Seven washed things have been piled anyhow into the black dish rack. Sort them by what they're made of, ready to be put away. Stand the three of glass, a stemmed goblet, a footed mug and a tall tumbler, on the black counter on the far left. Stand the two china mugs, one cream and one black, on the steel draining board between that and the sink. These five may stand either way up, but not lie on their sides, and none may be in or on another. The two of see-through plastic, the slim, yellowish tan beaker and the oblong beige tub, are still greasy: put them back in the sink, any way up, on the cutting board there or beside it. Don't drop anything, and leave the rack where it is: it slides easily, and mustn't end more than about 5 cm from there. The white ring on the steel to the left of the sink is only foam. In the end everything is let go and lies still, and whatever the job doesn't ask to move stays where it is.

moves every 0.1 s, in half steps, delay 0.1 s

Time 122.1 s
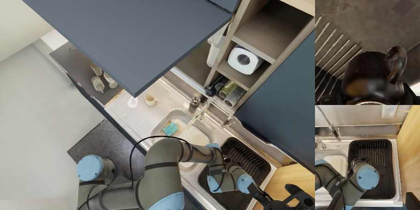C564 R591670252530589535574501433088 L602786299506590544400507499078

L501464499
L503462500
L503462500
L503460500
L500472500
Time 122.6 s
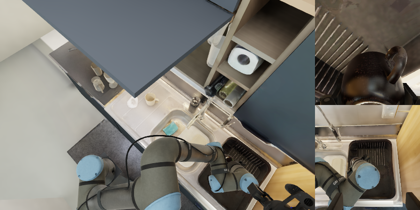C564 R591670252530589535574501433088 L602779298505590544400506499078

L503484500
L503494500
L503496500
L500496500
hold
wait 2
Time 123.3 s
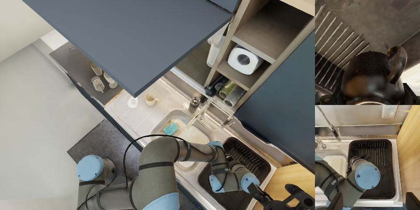C564 R591670252530589535574501433088 L602777299506590544400507499078

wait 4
L491488519
L466454569500498497490
L426410638
L378374690503496494490
L335360710504494496490
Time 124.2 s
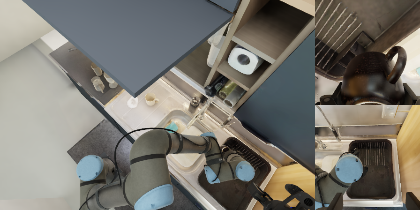C564 R591670252530589535574501433088 L593766315506590544400508498078

L300362700507492496490
L287376673508494497490
L295400632511494497490
L331428591510496498490
L390458551506496500490
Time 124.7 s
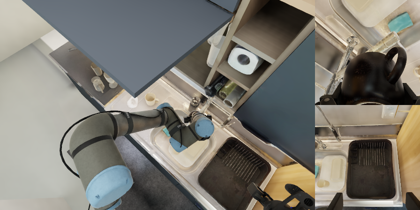C564 R591670252530589535574501433088 L548738354507587550401511493078

L451482520
L490496505
hold
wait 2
L486520517499494499490
L447568560493472499490
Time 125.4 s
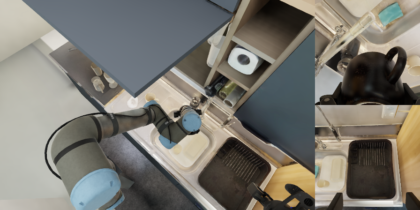C564 R591670252530589535574501433088 L538735359506586551401512492078

L382636612487440499490
L317694641480412501490
L363638594486438500490
L334650581487430499490
L293674567486416498490
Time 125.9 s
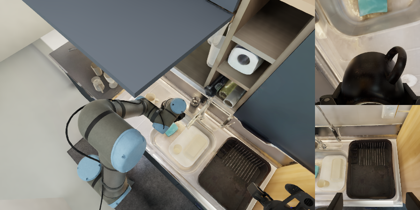C564 R591670252530589535574501433088 L511764381485590540415509448078

L314654553487426499490
L324636519489430500490
L323632496489428500490
L291650483487414502490
L372592476492446500490
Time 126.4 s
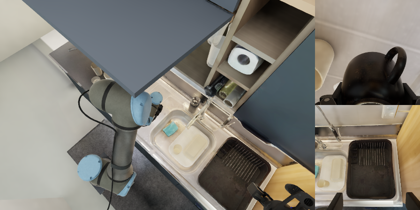C564 R591670252530589535574501433088 L461802387467594512468501405078

L444540486496476502490
L487510496
hold
hold
hold
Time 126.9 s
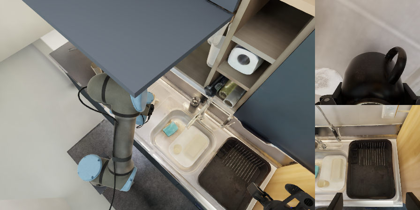C564 R591670252530589535574501433088 L454807386465594507479499402078

L500514500
L500526500
L500534500501500499490
L500520500
L500516500
L499514499
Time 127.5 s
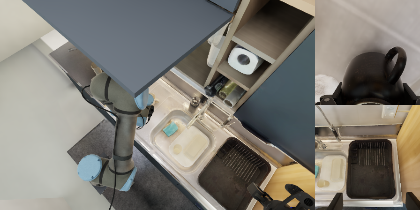C564 R591670252530589535574501433088 L454812386466594507479500402078

L499516499
L499512501
L499508501
L499506501
L500504500499500499514
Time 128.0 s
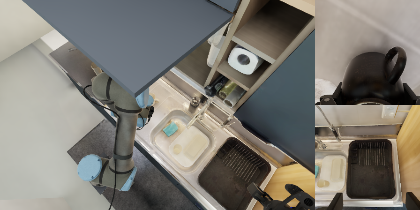C564 R591670252530589535574501433088 L454815386466594507479500402078

L500502500499500499509
L500500500500500500509
L499500501500500500507
hold
hold
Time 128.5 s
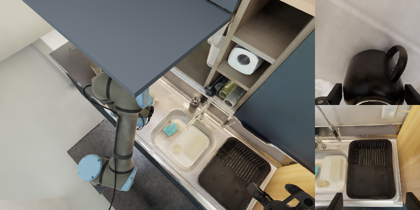C564 R591670252530589535574501433088 L454815386466594507478499402087

hold
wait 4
L504488498
L510478498
L513468498
L513468498
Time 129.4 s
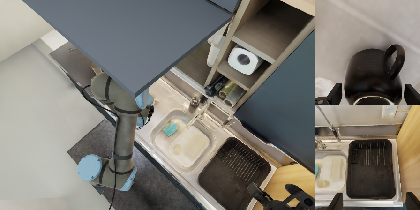C564 R591670252530589535574501433088 L455812385466594506479499402087

L513468498
L510478498
L508478497
L508476497
L513468498
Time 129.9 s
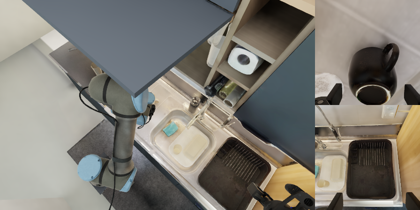C564 R591670252530589535574501433088 L457806385466594506479499402087

L513468498
L513468498
L508480500
L506490500
hold
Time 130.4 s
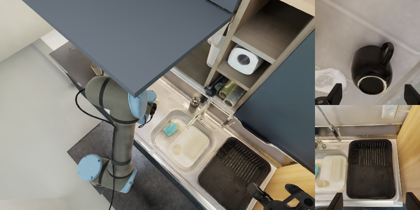C564 R591670252530589535574501433088 L459801385466594506479499402087

hold
hold
hold
hold
hold
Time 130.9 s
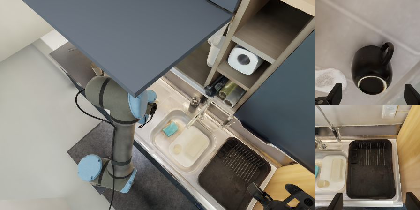C564 R591670252530589535574501433088 L459801385466594507479499402087

hold
hold
hold
hold
hold
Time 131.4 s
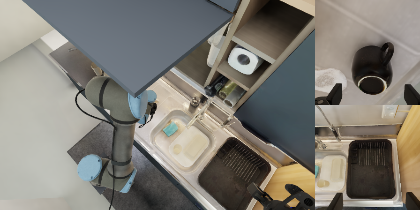C564 R591670252530589535574501433088 L459801385466594507479499402087

hold
hold
hold
hold
hold
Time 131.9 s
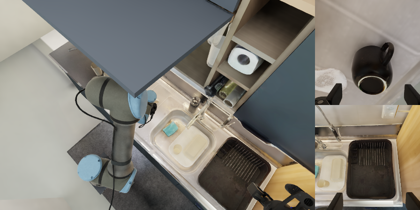C564 R591670252530589535574501433088 L459801385466594507479499402087

done
